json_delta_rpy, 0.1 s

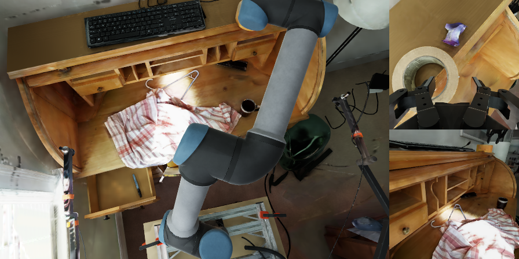R 717 -379 667, 27 -33 -90, -77 -64 0, 56. Camera 153 36 1260, 32 -9 -94, -26 -96 0

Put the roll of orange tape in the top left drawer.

{"arm": {"position": {"x": 1.5, "y": -1.7, "z": -4.8}, "grip": 0.66}}
